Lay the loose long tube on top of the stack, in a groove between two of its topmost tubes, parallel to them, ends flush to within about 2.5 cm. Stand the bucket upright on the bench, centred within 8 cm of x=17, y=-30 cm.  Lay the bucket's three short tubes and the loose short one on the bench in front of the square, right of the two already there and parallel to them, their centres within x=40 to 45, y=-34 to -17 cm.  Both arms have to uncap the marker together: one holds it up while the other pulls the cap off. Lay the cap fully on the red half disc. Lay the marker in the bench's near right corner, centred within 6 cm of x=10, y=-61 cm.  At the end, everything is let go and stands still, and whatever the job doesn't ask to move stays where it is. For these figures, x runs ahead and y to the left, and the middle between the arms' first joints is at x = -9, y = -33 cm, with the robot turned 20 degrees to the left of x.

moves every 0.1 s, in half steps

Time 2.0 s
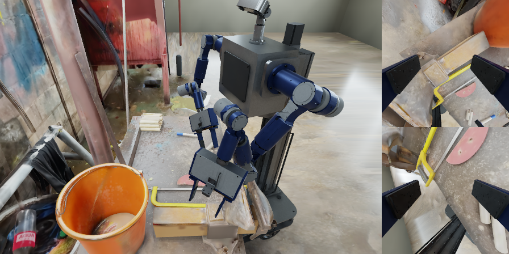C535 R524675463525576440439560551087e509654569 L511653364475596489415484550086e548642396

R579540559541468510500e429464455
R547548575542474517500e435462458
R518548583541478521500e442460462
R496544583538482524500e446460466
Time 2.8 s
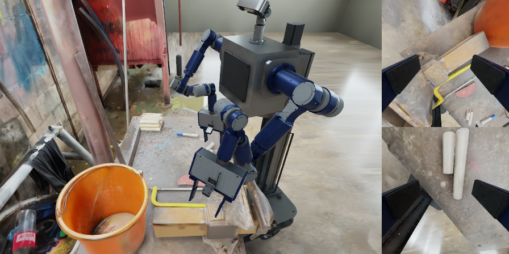C535 R528690493507600494416509554087e488639554 L511653364475596489415484550086e548642396

R465510535514498517500e482480490
R477506520507498510500e489488497
R489504508e494496500
R493502504
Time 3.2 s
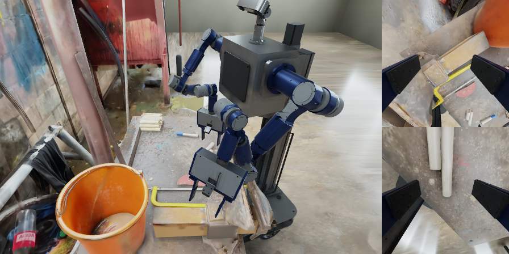C535 R525691497501600499415502553087e486637552 L511653364475596489415484550086e548642396

R494502503
R493504501
R493504501
R494502503
R496502501
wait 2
R500510500500500500479
R497522500500500500479
R497526500500500500475
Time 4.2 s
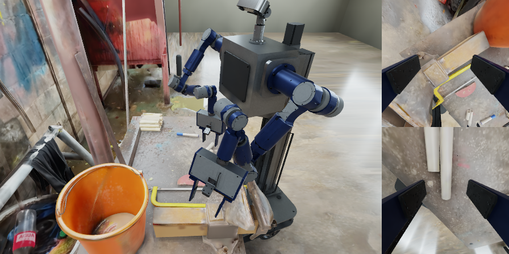C535 R524694496501600499415501553062e485637553 L511653364475596489415484550086e548642396

R499528501500500500480
R499526501500500500492
R500526500
R500524500
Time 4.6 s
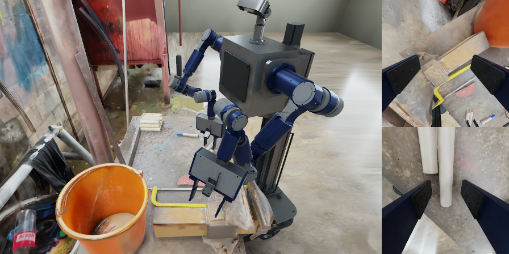C535 R524699496501600498415501553048e486639555 L511653364475596489415484550086e548642396

R499520501
R499510501501500501460
R500502500501500501460
R501500499500500500476
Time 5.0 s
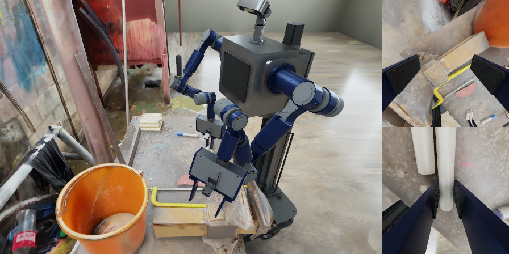C535 R524701497500600499415501553021e486639556 L511653364475596489415484550086e548642396

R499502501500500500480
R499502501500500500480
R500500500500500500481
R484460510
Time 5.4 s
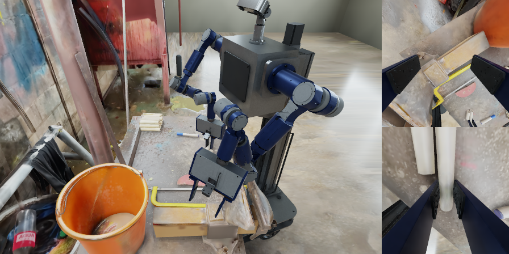C535 R524700497500600499415501552020e485638556 L511653364475596489415484550086e548642396

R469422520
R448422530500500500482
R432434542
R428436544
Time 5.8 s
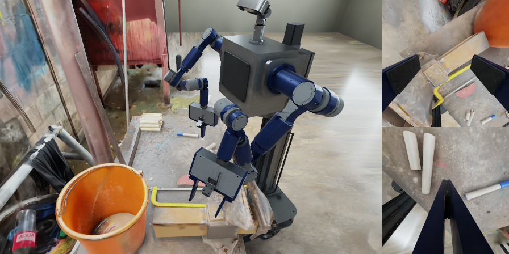C535 R512684504501600500415501552000e478633560 L511653364475596489415484550086e548642396

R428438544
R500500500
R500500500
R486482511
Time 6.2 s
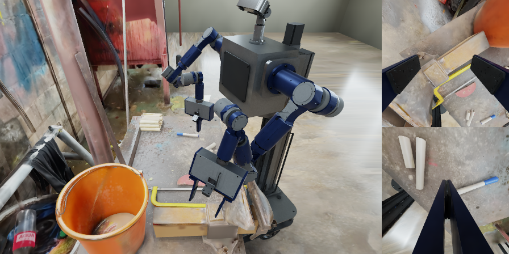C535 R507679508500600500415500552000e474630563 L511653364475596489415484550086e548642396

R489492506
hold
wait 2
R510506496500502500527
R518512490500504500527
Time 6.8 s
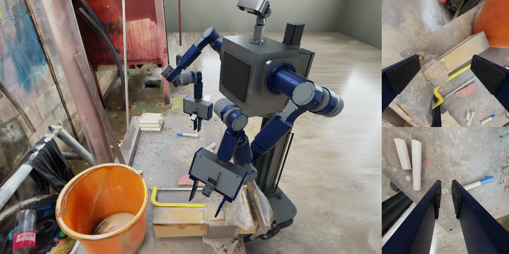C535 R507680508500600500416500554022e474629564 L511653364475596489415484550086e548642396

R521514487500506500510
R521514487500506500500
R523512489499506499500
R517510492499506499500
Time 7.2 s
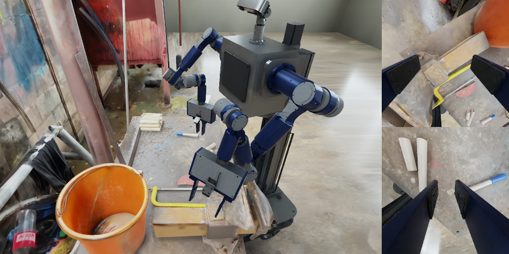C535 R511683505500600500418500557027e477632561 L511653364475596489415484550086e548642396

R517512492500506500527
R520514489500506500527
R521512487500506500507
R520512489500506500500
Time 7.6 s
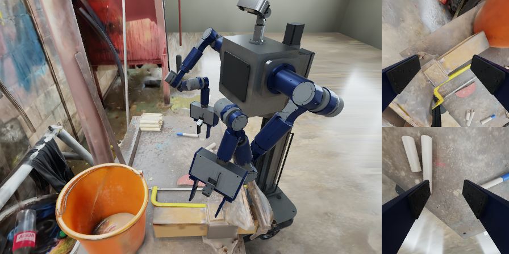C535 R515685503500600500421500561054e480634559 L511653364475596489415484550086e548642396

R517510492
R516510493500504500500
R513508493
R511506494500504500526
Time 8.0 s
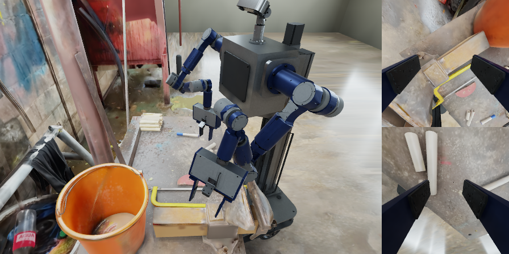C535 R518687502500600500423500563063e482636557 L511653364475596489415484550086e548642396

R511506494500504500526
R510506493500504500507
R510506493
R508506494
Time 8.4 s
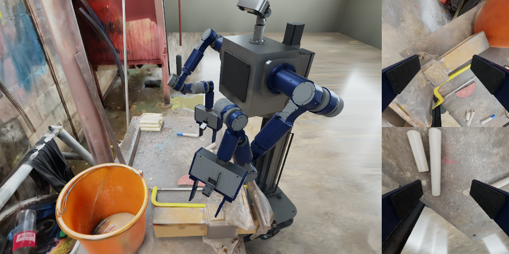C535 R521689500500600500424500565080e484637555 L511653364475596489415484550086e548642396

R507504496500502500500
R508504497
R507504496500502500500
R507504496500504500500
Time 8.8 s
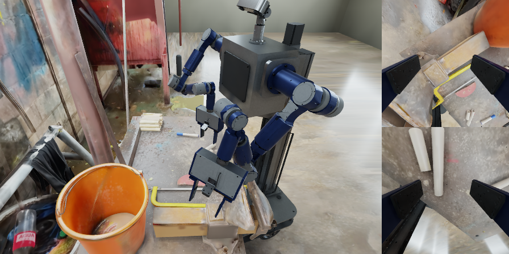C535 R522689500500600500425500566080e485638554 L511653364475596489415484550086e548642396

R507504496
R507506496
R507506496499502499500
R507504496499504499500
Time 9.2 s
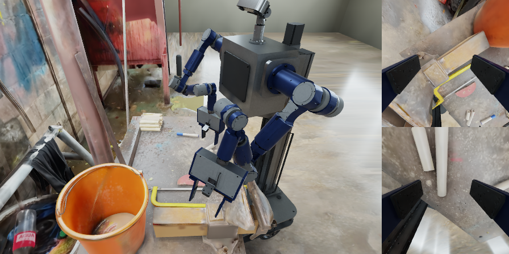C535 R524691499501600499426501568080e486638554 L511653364475596489415484550086e548642396

R507504496
R506504497
R504502499
hold
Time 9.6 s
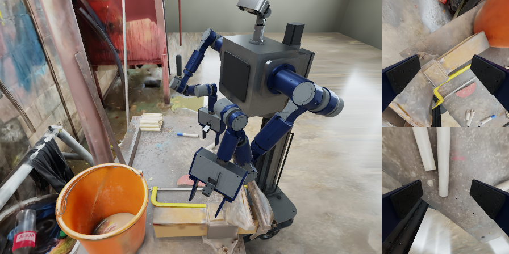C535 R525691498501600499427501568080e487639554 L511653364475596489415484550086e548642396

hold
hold
R500510500500502500482
R500522500500502500482
R500526500501500501479
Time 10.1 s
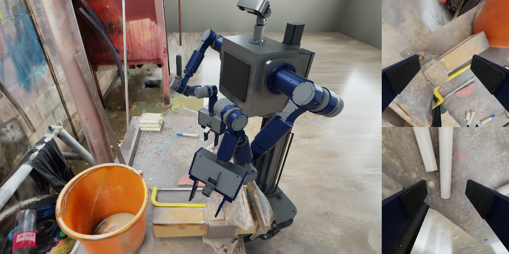C535 R525694497501600499427501569059e488640554 L511653364475596489415484550086e548642396

R501526501500500500484
R501524501500500500494
R500524500
R500522500
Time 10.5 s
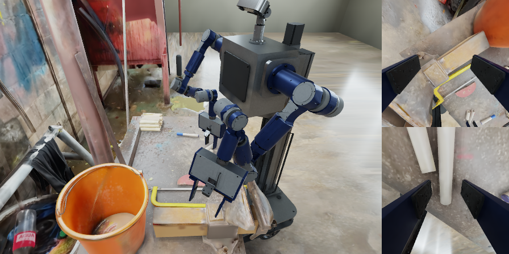C535 R525699497500600499427501569048e489641556 L511653364475596489415484550086e548642396

R500518500
R500510500500500500460
R500502500500500500460
R500500500500500500476
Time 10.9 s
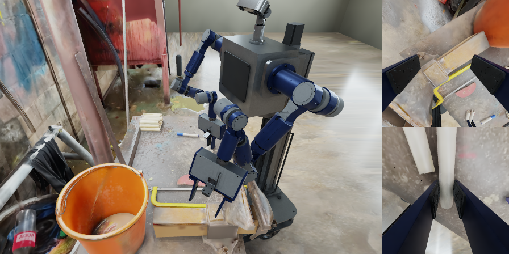C535 R525701497500600499427501569022e489641556 L511653364475596489415484550086e548642396

R499500501500500500480
R500500503501500499479
R500500500500500500479
R484462510
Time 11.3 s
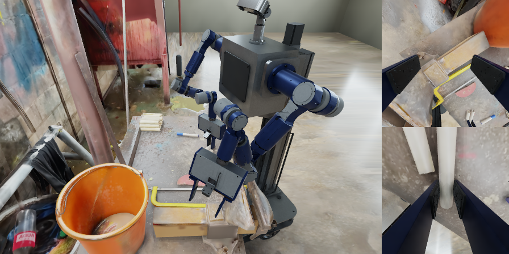C535 R525701497501600499427501569022e489641556 L511653364475596489415484550086e548642396

R469422520
R446422531
R432434540
R428436544
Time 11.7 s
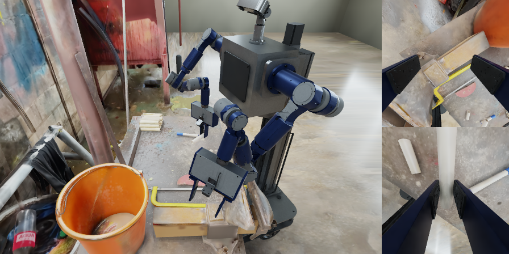C535 R514684505501600499427501569022e480635561 L511653364475596489415484550086e548642396

R425436544
R458466525
R489494506
hold
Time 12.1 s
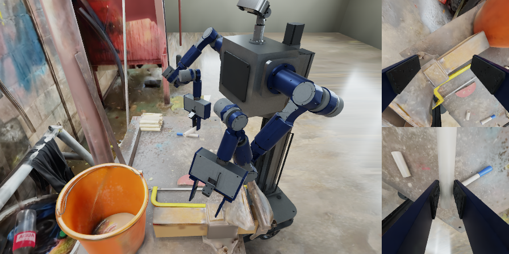C535 R505678510500600499428500569022e474631566 L511653364475596489415484550086e548642396

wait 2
R497498500e501500501
R484498496499506499490e501504507
R466496491497514497490e504510516
R451496493497520497490e507514521
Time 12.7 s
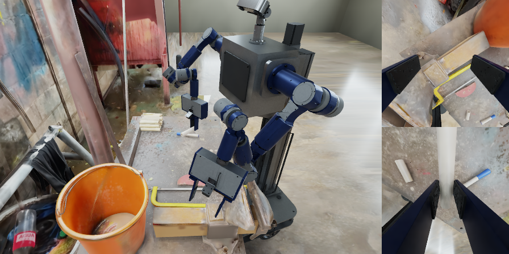C535 R501677508501600497432503573022e475632568 L511653364475596489415484550086e548642396

R435498497497524497490e508516528
R419498507497528497490e511518534
R405500518496532499490e511518540
R398504534497536497490e513518544
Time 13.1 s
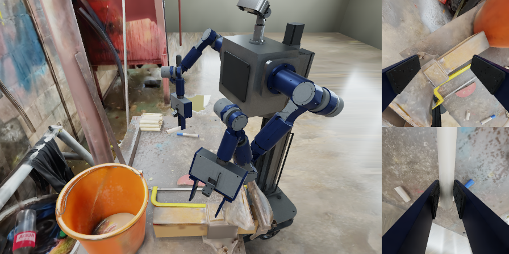C535 R482677510502600494450506586022e477636575 L511653364475596489415484550086e548642396

R394506552500538497490e514518542
R392506568501538499490e513516544
R397508581503536500490e513512544
R405508592504536501490e513512544
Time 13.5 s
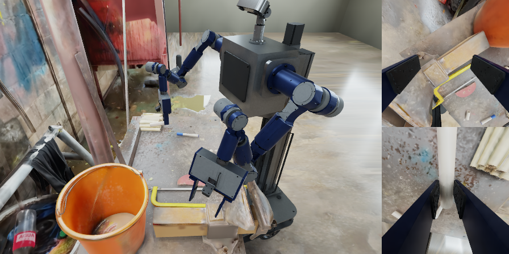C535 R459678525501600495475506597022e480639584 L511653364475596489415484550086e548642396

R418506599504534501490e511508542
R429504599504530501490e511506540
R443504590506524500490e510504533
R458500576503520500490e507502527
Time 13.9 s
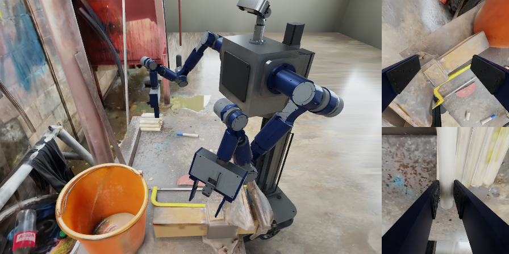C535 R445679545500600498496502600022e482640591 L511653364475596489415484550086e548642396

R470500558503516500490e506502520
R483500534503510500490e503500511
R496500513e503500506
hold
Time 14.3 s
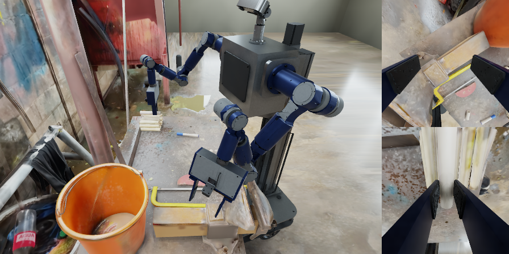C535 R442679551500600499502501600022e483641594 L511653364475596489415484550086e548642396

hold
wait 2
R500510500
R500522500
R500526500
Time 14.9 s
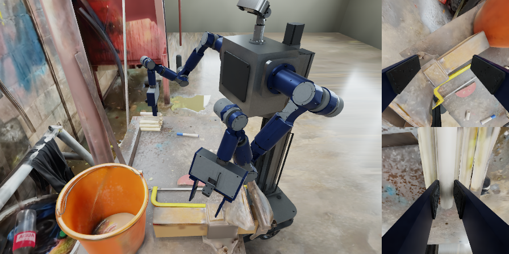C535 R442682551500600499502501600022e484641594 L511653364475596489415484550086e548642396

R500524500
R500520500
R500516500
R501508501500500500514
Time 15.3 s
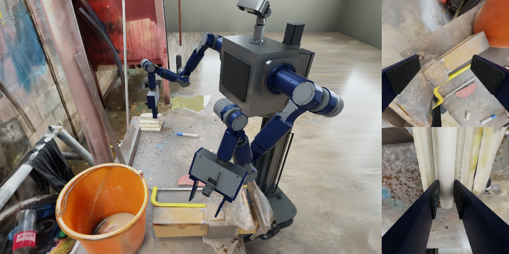C535 R441686551500600499502501600024e486642595 L511653364475596489415484550086e548642396

R500502500500500500512
R500502500500500500505
hold
hold
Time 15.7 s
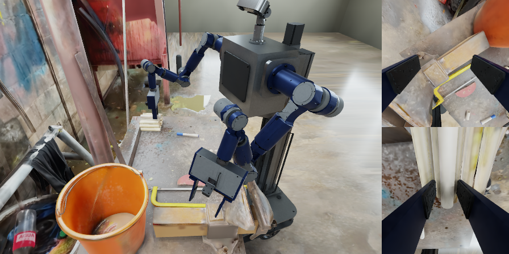C535 R442686551500600499502501600033e486642595 L511653364475596489415484550086e548642396

hold
hold
R504468496500500500504
R508436492
R520430480499500501521
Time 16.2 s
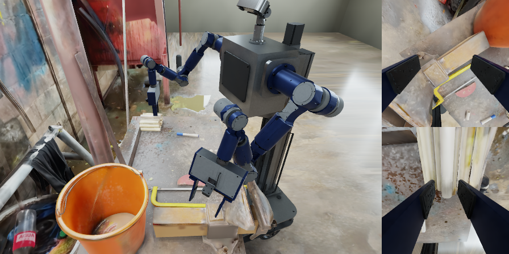C535 R443678551500600500502500600044e483640593 L511653364475596489415484550086e548642396

R530436473500500500519
R534440469500498500524
R534440469499498501519
R518466482500500500505
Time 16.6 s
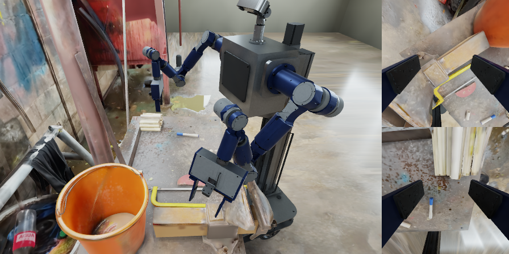C535 R450665545500600500502500600075e479638586 L511653364475596489415484550086e548642396

R504492496e493492501
Re497496508
hold
hold
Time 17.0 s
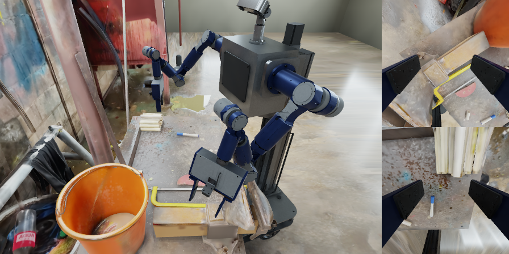C535 R451665544500600500501500600075e478637586 L511653364475596489415484550086e548642396

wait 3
R503502494e501502499
R509508477499494499500e501502490
R518516456497488497500e503504480
R530520436497482494500e504504470
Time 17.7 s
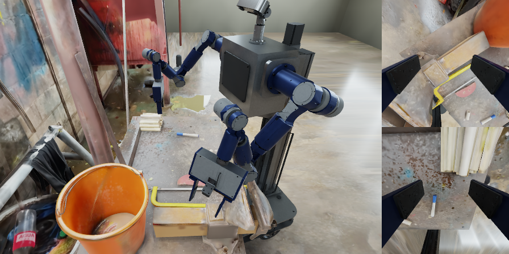C535 R453667538502600499495501600075e478638583 L511653364475596489415484550086e548642396

R542524421496478493500e504504462
R554528407496474493500e507504456
R567530400496470493500e509504449
R579530395496466493500e510502445
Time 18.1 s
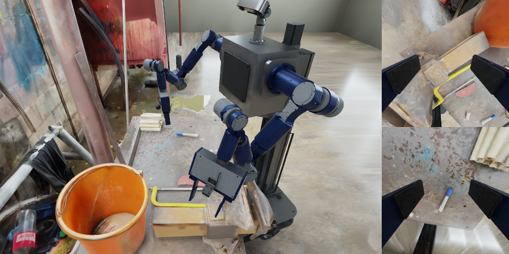C535 R466674518508600497475505597075e480638573 L511653364475596489415484550086e548642396

R591530395496464496500e510498442
R599530398496462499500e510496442
R608530407499462499500e511492438
R609528419500462500500e513490439
